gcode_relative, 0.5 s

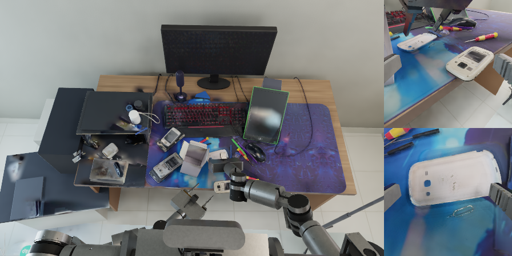R 533 -82 47, 59 23 -78, 18 -97 -15, 78. L 355 -12 77, 74 -62 -25, -64 -77 0, 78. Camera -44 12 1402, 48 3 -87, 4 -100 -1

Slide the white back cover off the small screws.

T1 G91 G1 X6.3 Y1.7 Z-2.8 A-2.3 B-3.4 C4.6 S78.0
T2 G91 G1 X0.0 Y0.0 Z0.0 A0.0 B0.0 C0.0 S77.9
